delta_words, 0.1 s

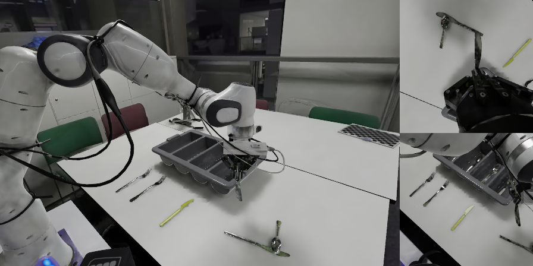R 111 485 643, -4 100 -4, -100 -4 9, 10. Camera 639, -3 42 91, 100 6 0

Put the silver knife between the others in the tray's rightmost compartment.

R right 13 up 6 away 47 cw 12 tipright 2 close 10
